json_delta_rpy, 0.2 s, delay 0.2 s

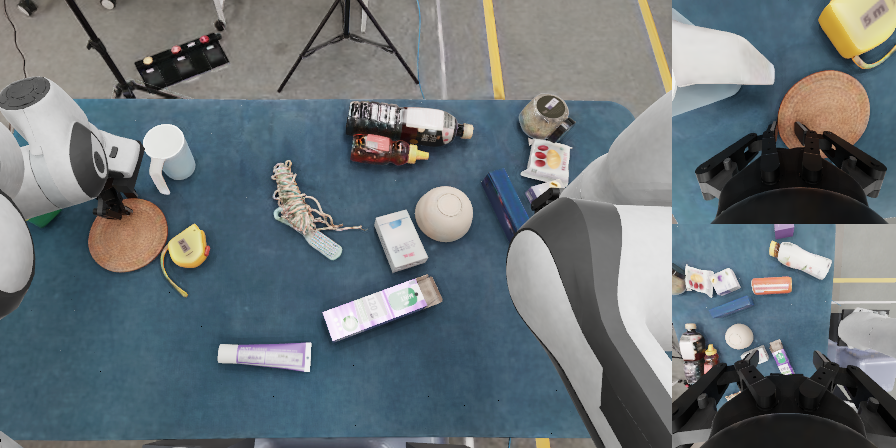R 323 -249 297, -4 0 -100, -100 1 4, 85. L 510 434 22, -4 0 -100, -100 2 4, 30. Camera 160 0 844, 36 1 -93, 5 -100 1

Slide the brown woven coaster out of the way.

{"left": {"position": {"x": -18.4, "y": 5.2, "z": -1.3}, "rotation": {"roll": 0.1, "pitch": -0.1, "yaw": 5.6}}}
